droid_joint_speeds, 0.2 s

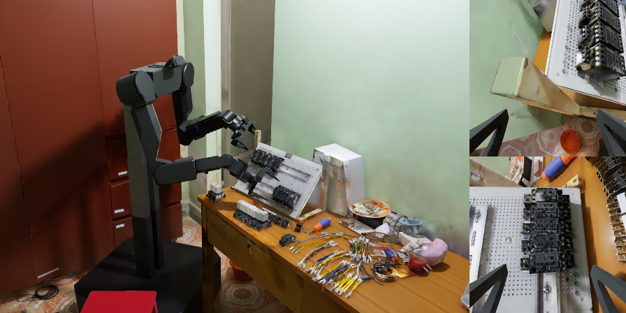R joints -20 2 29 -82 -77 -42 2, 544 -60 95, 84 17 -52, -36 -54 -76, 93. L joints -5 -19 -5 125 2 -14 -66, 373 216 205, 78 -3 -62, -35 -85 -39, 99. Camera 970 -1741 874, -31 89 -34, 94 33 0

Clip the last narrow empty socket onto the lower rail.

[-0.26, 0.21, 0.14, 0.05, 0.13, -0.42, 0.30, 0.05, 0.00, 0.00, 0.00, 0.00, 0.00, 0.00, 0.00, 0.01]
